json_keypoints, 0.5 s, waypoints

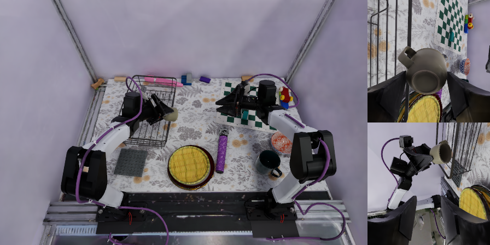R 370 -101 241, 34 92 -19, -4 -18 -98, 41. L 381 128 175, 68 -58 -45, -3 -64 77, 63. Camera -185 50 917, 57 0 -82, -1 -100 0
{"right": {"points": [328.6, -211.7, 263.8, 371.1, -95.6, 271.3, 368.4, -106.8, 211.3]}, "left": {"points": [299.7, 197.7, 229.3, 379.5, 101.5, 207.0, 382.3, 154.4, 143.1]}}

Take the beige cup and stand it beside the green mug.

{"right": {"points": [347.5, -159.0, 284.7, 373.1, -42.7, 318.8, 371.5, -40.6, 257.4]}, "left": {"points": [284.4, 184.2, 248.4, 355.2, 86.3, 264.1, 369.0, 99.3, 226.3]}}
